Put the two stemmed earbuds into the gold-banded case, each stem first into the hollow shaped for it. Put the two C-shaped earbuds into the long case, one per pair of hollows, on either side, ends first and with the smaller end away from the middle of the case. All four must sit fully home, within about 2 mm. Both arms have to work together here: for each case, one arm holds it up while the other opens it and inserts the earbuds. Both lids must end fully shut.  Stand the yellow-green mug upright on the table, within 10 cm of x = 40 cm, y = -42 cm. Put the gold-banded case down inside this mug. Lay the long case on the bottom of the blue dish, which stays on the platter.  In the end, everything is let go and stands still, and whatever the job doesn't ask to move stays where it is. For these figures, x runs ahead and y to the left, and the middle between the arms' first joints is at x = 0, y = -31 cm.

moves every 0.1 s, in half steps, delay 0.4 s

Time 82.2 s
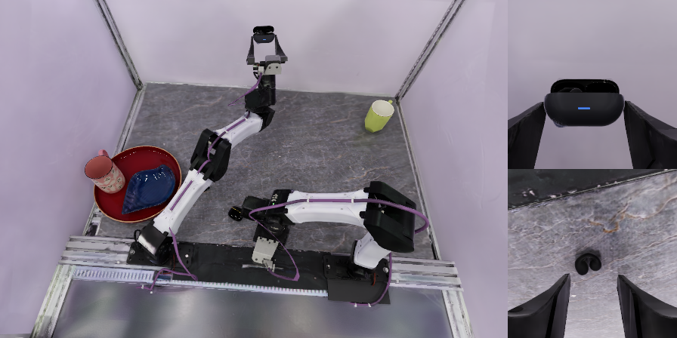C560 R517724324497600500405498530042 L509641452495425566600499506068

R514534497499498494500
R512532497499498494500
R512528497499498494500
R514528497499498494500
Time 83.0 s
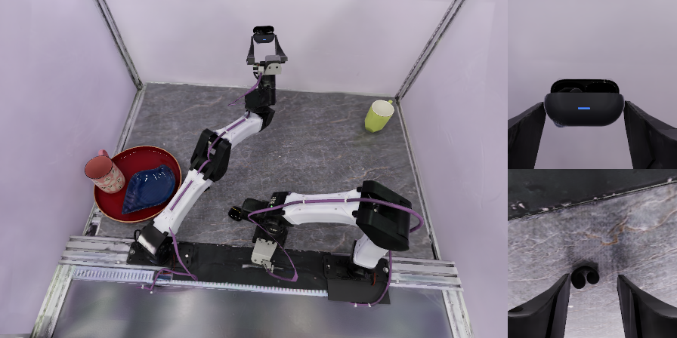C560 R516727325497600500405497530042 L509641452495425566600499506068

R514520497498498492500
R508512498
R504504501
R502504502
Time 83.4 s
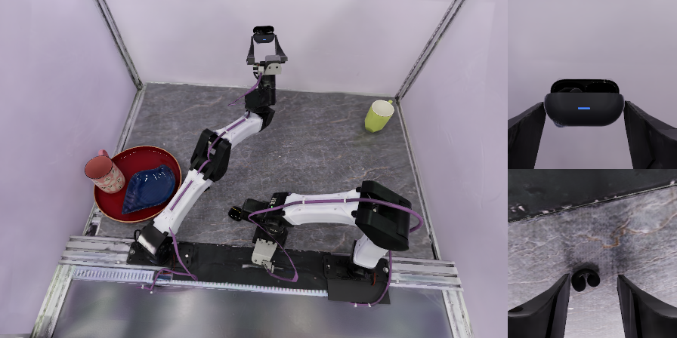C560 R516729324497600500405497530042 L509641452495425566600499506068

R502502502
R502502502502500500460
R502502502502500500460
R504504501502500498473
R504504501500500498476
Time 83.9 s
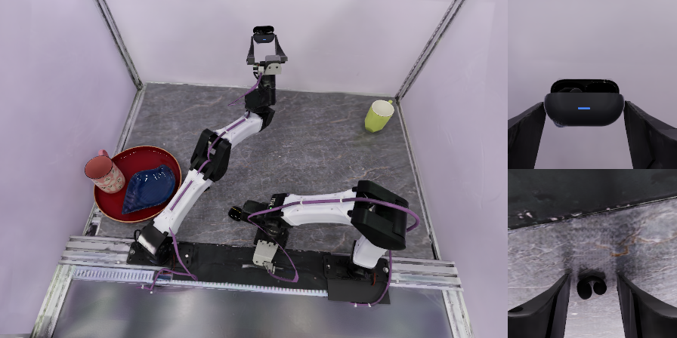C560 R517730324499600499404500529042 L509641452495425566600499506068

R504502501502500498476
R504502499502500498476
R512490497499500496490 L507504494500502500490
R520476496498500492490 L514506491502504500490
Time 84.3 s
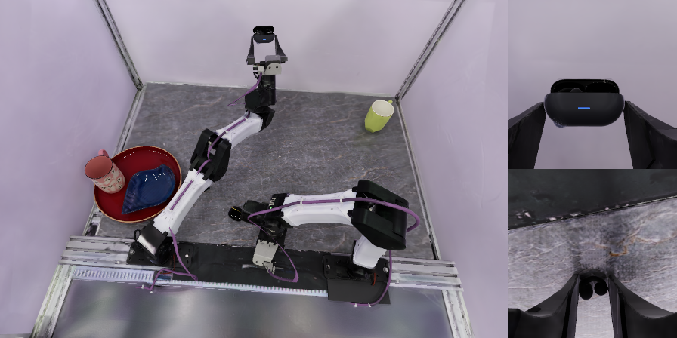C560 R517730324499600500404499529025 L509641452495425566600499506068

R529452494497508488490 L527510482502506502490
R537428490499518486490 L536516476504510499490
R531396503503540493490 L554526466504514501490
R521376520509560504490 L569538460504516501490
R520362535515578513490 L581552458503518503490
R524360544518592515490 L583558457501520504490
R532354554521602520490 L582554455501520504490
R534348560522606526490 L577546450502522502490
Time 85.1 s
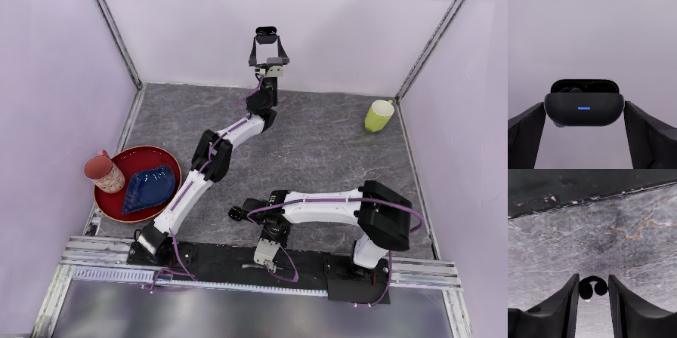C560 R520723323504600498407504536025 L512641449497423564600498503068

R541344565525608531490 L578546446502522502490
R545340566527608537490 L584554445500524502490
R550340569530606543490 L588562444499524504490
R554342570530604545490 L590564441497524505490
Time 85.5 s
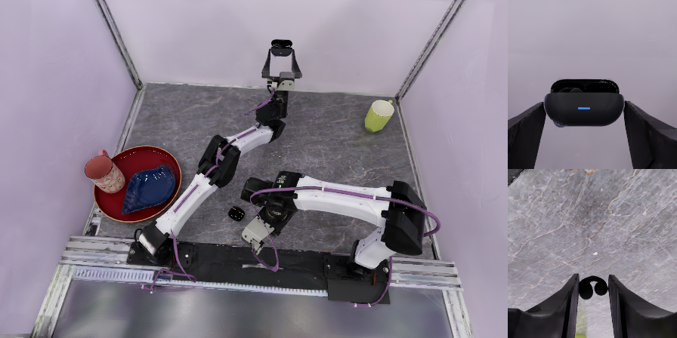C560 R520705330494600506427492568025 L524647443504423563600501495068

R559342573531604548490 L587562438497522505490
R563342574534602552490 L582558437497522505490
R569346573537602555490 L580554433497522503490
R575350570539602557490 L576552434495520503490
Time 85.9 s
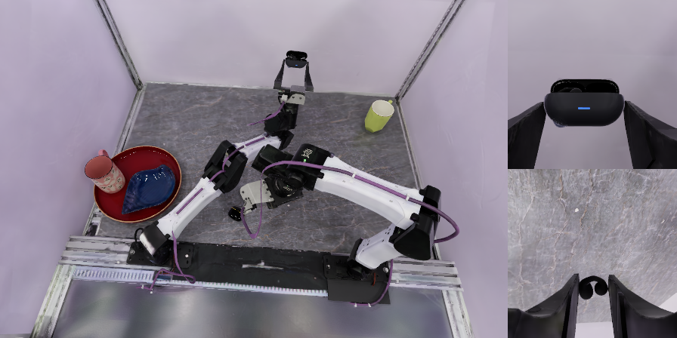C560 R523684340483596523469473591025 L536653435512422562599502484068

R581356568540602559490 L573548433495518503490
R585360569540602559490 L571546431495516503490
R591372570540602559490 L565542431495514503490
R593380570540604561490 L558536430495512503490
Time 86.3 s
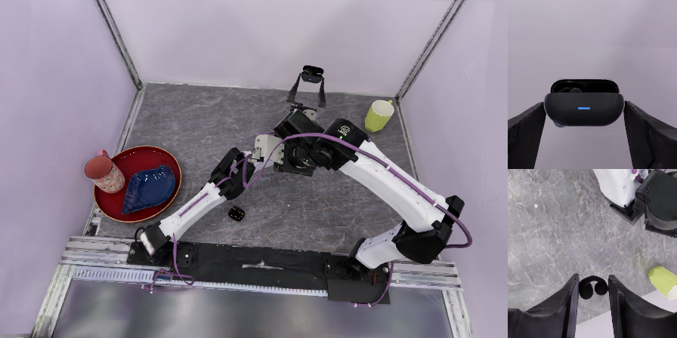C560 R529666351478588542514460591025 L547658427519423561597505476068

R594398572540604559490 L550522430494510501490
R592410574540606559490 L544512431494508499490
R589426581540606561490 L536494433495506495490
R586438585542606560490 L528476432496504491490
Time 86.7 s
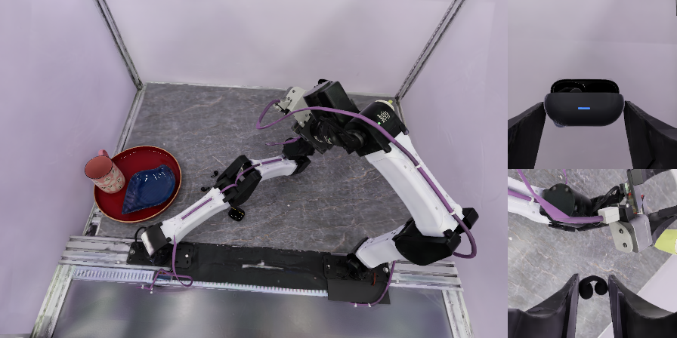C560 R541646362484573567566457562025 L559664415527425560594507466068

R587448587544604562490 L519464438495502489490
R585450590548602561490 L512454442495502485490
R581458589552594558490 L502446452497502484490
R577462588553588556490 L495438458498502482490
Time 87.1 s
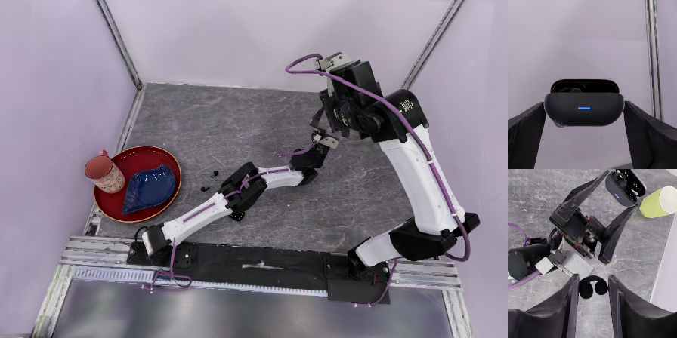C560 R553639370501564577591468525025 L567666405532426559591508460068

R565476582551572546490 L486436474499500484490
R560492579547560537490 L481438486499498484490
R548526561531542522490 L478438493499496484490
R541542546521530512490 L476440495499496486490
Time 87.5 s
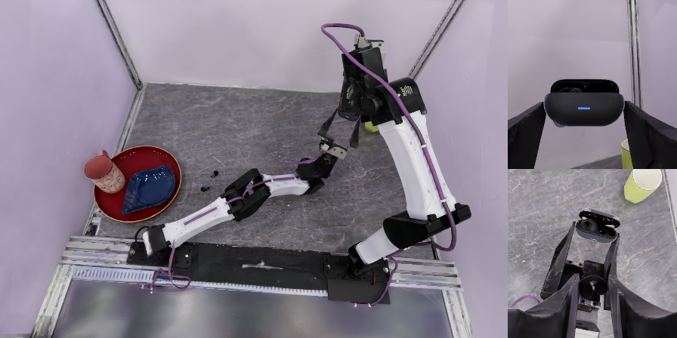C560 R565639382524558577597489478025 L573667396535427559589506455068

R535534527516520507490 L478440495501496485490
R532512515517516504490 L478440493501496485490
R527476510522514505490 L480444492501498485490
R520454508526512505490 L484454493502498489490
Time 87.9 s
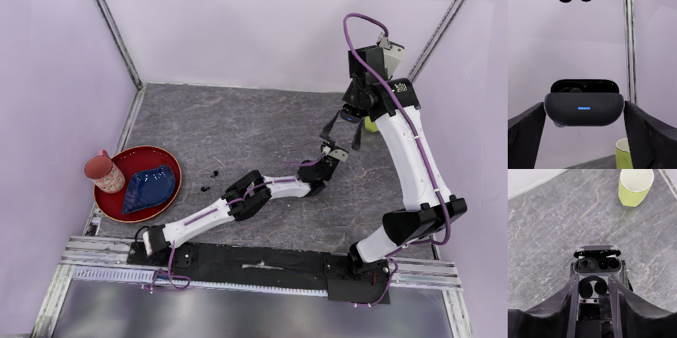C560 R573646392538555575586508450025 L574666393535427559589505454068

R517448504526512505490 L490470492503500493490
R517456502521512504490 L494478491
R518464500517512502490 L498488492
R518468500515510503490 L502500498
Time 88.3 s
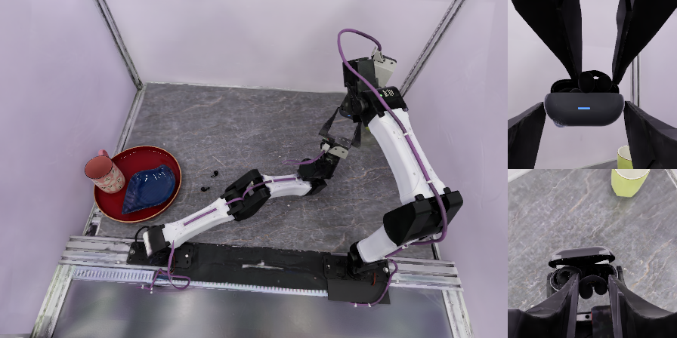C560 R576657394541558571585505447025 L573663394531427560590502456068

R516470499513510503490 L505514503
R514474499511508502490 L507516505
R510480500508506500490 L507516505
R504484501506502501490 L509518504499500506490
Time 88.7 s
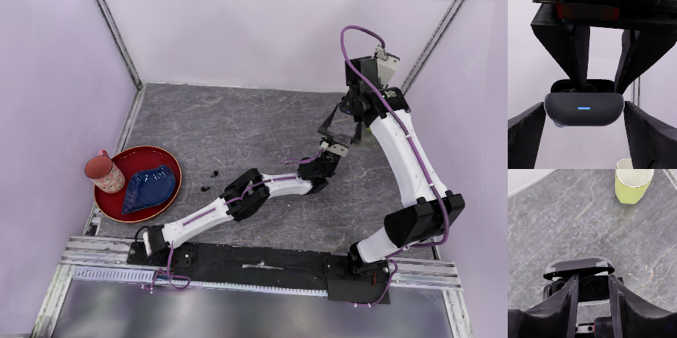C560 R576654395540555573584509447025 L571657392528424559590498456068

R503488503 L509518504499500506490
R501492504 L509518504499500506490
R498494502 L507518505
R497496503 L507516505
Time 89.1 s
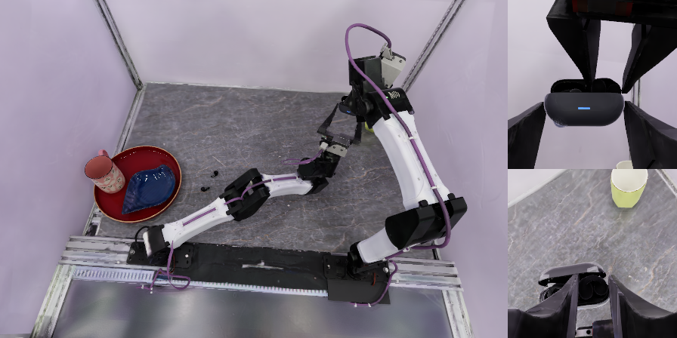C560 R578652395543552574582512444025 L571657392527424559590497456068

L507516505
L507516503
L507516503
L505516503
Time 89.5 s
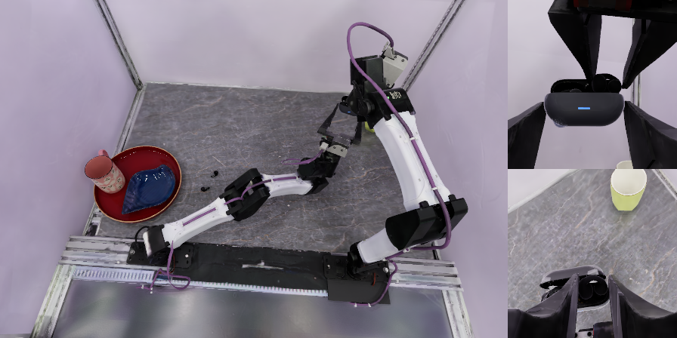C560 R578651395543551574582513444025 L571657392527424559590498456068

L503514503
L503514503
R498504500 L502512502
R498506500 L502512502
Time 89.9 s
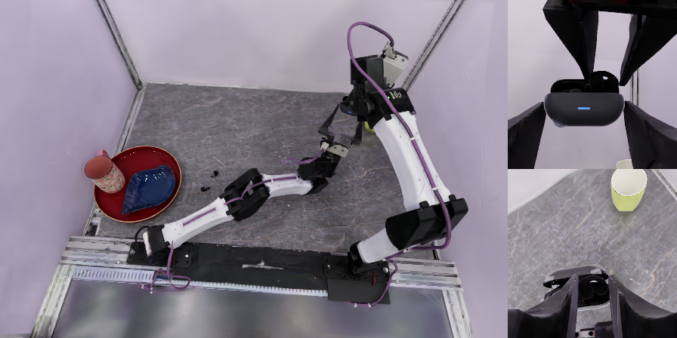C560 R578650395543551574582513444025 L571657392528424559589499455068

R498506500 L502512502
R498504500 L500510502
R498504500 L500506502
R498504500
R498504500
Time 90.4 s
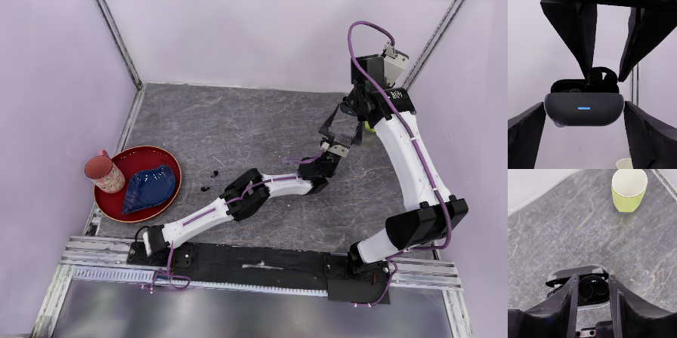C560 R578650395543551575582514444025 L572657392529424559589499455068

R498504500
R498510500498502500490
R500516502
R500516502
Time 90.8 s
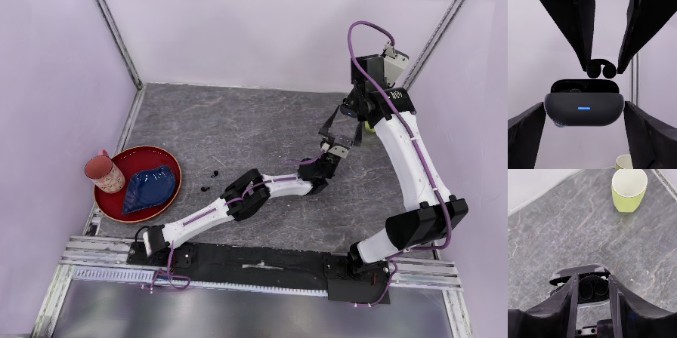C560 R578650395543551575582514444025 L572659392529425559589500455068

R500520502
R500522500
R500528498
R499528496498500498490
R499526496
R499520494500498500490
R498508492
R498504492 L496496499
